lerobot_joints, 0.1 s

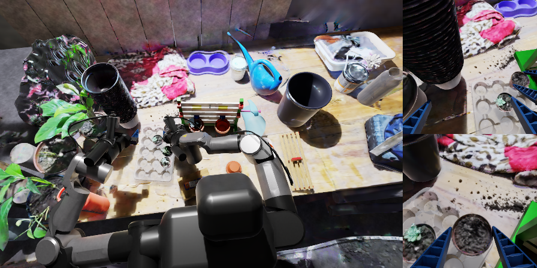R joints -94 -19 93 -78 -33 47 -7, 517 166 77, 66 40 -64, 52 -85 0, 55. L joints 0 78 20 -125 70 56 70, 455 340 237, 78 -17 -60, -23 -97 -2, 101. Camera 19 30 1137, 39 -2 -92, -9 -100 -2
{"right_j1.pos": -94.5, "right_j2.pos": -18.6, "right_j3.pos": 93.1, "right_j4.pos": -77.5, "right_j5.pos": -33.2, "right_j6.pos": 46.6, "right_j7.pos": -7.1, "right_grip.pos": 55, "left_j1.pos": -0.2, "left_j2.pos": 78.2, "left_j3.pos": 20.3, "left_j4.pos": -125.3, "left_j5.pos": 70.1, "left_j6.pos": 56.3, "left_j7.pos": 70.0, "left_grip.pos": 100}

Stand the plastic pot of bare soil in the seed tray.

{"right_j1.pos": -92.7, "right_j2.pos": -17.5, "right_j3.pos": 93.8, "right_j4.pos": -75.8, "right_j5.pos": -31.2, "right_j6.pos": 45.5, "right_j7.pos": -6.2, "right_grip.pos": 14, "left_j1.pos": -0.2, "left_j2.pos": 78.2, "left_j3.pos": 20.3, "left_j4.pos": -125.3, "left_j5.pos": 70.1, "left_j6.pos": 56.3, "left_j7.pos": 70.0, "left_grip.pos": 100}
